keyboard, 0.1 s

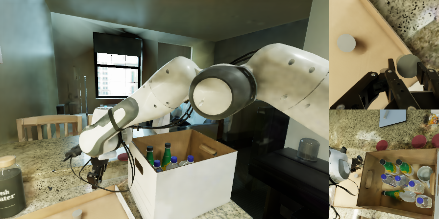R -275 458 615, -16 98 6, 10 -4 99, 34. Camera 549, 1 19 98, 100 -4 0

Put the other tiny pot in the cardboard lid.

> a1 f11 s8 x34
